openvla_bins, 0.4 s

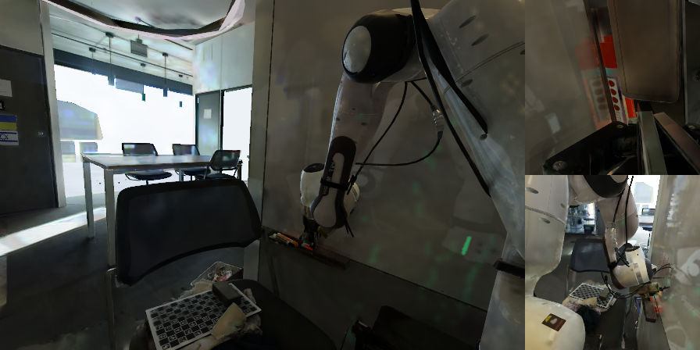R 195 274 822, 10 87 48, -76 37 -53, 0. Camera 535, 6 -99 -16

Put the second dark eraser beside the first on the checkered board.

154 120 94 117 118 116 0
